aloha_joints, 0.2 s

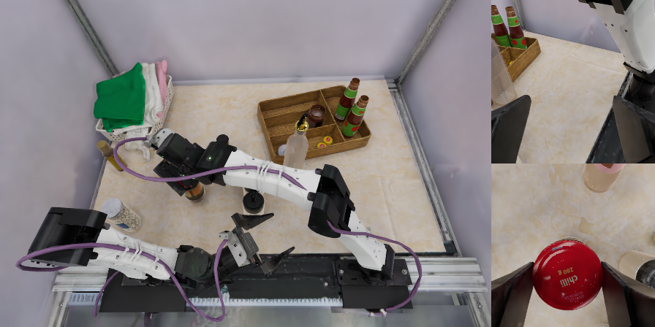R joints 68 131 126 -43 12 10, 244 223 161, 42 54 -73, 79 -61 1, 66. L joints -99 69 15 66 -37 9, 62 -32 218, 48 -86 16, -87 -49 -1, 88. Camera -110 22 860, 49 3 -87, 0 -100 -4
[-1.725, 1.213, 0.256, 1.159, -0.644, 0.149, 0.99, 1.193, 2.285, 2.199, -0.742, 0.210, 0.179, 0.74]

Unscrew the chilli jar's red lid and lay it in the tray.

[-1.725, 1.213, 0.256, 1.159, -0.644, 0.149, 1.00, 1.199, 1.977, 2.117, -0.890, 0.429, 0.359, 0.56]
